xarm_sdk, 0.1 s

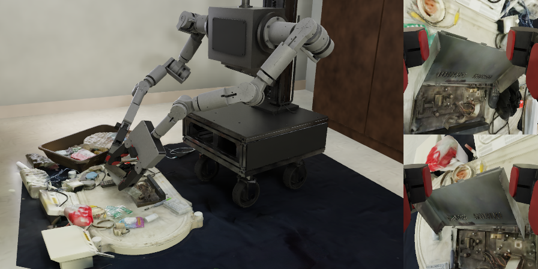R 651 -279 188, 65 45 -61, -8 -76 -64, 106. L 688 -100 182, 37 -58 -72, -6 -79 61, 106. Base. Camera 1271 1435 953, -52 -78 -34, -83 56 0
right.set_servo_cartesian([650.9, -279.5, 187.9, -133.6, -27.3, -31.4])
right.set_gripper_position(850)
left.set_servo_cartesian([687.7, -100.0, 182.5, 140.0, -19.2, 11.0])
left.set_gripper_position(850)
base.move(0.0, 0.0, 0.0)

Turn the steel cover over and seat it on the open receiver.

right.set_servo_cartesian([651.0, -279.4, 187.9, -133.7, -27.2, -31.5])
left.set_servo_cartesian([686.6, -100.2, 181.4, 140.0, -19.1, 11.0])
base.move(0.0, 0.1, -0.1)
